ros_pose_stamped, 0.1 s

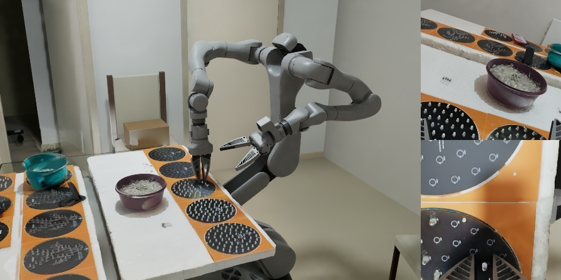R 426 108 57, 0 13 -99, -100 1 0, 15. L 364 264 204, 93 0 -37, 12 -95 29, 119. Camera 977 1675 840, -33 -88 -34, -94 35 0
right_pose: {position: {x: 0.4265, y: 0.1080, z: 0.0567}, orientation: {x: -0.702, y: 0.709, z: 0.046, w: 0.044}}
right_gripper: {position: 0.0148}
left_pose: {position: {x: 0.3645, y: 0.2643, z: 0.2045}, orientation: {x: 0.818, y: 0.130, z: 0.553, w: 0.088}}
left_gripper: {position: 0.1192}

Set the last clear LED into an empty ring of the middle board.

right_pose: {position: {x: 0.4250, y: 0.1072, z: 0.0567}, orientation: {x: -0.702, y: 0.710, z: 0.045, w: 0.041}}
right_gripper: {position: 0.0155}
